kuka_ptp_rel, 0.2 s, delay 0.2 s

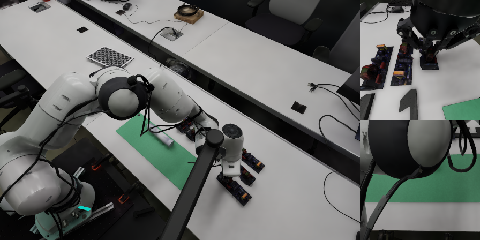R joints -2 57 -32 -102 32 154 49, 527 -390 49, -2 -22 -98, -99 13 -1, 23. Camera 145 -435 977, 41 39 -82, 69 -73 0

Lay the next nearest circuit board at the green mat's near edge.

PTP_REL {A1 3.62, A2 -2.99, A3 -1.05, A4 -4.94, A5 -0.23, A6 1.67, A7 0.64}
GRIP(0.3)
